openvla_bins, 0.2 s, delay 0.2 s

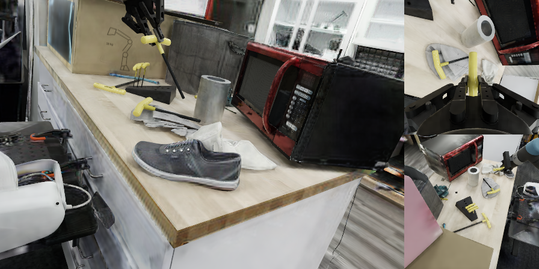R -128 -265 731, 40 86 32, 86 -23 -45, 18. Camera 300, 20 -91 -36

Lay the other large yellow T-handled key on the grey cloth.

129 135 132 127 127 119 1
